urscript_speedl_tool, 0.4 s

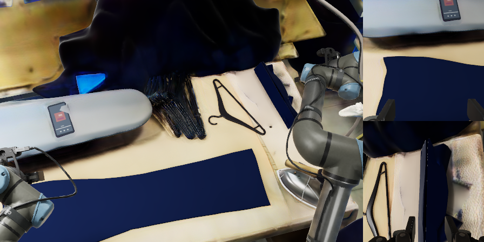R 514 1524 1233, -57 76 31, 82 48 32, 40. L -491 1263 622, -10 89 45, 97 -1 23, 87. Camera 1683, 0 83 56, 100 0 0

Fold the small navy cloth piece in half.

speedl(in_tool([-0.026, -0.068, -0.100, -0.29, -0.01, -0.16]), a=5) # right
rq_move(139) # right
speedl(in_tool([0.000, 0.000, 0.000, 0.00, 0.00, 0.00]), a=5) # left
rq_move(1) # left
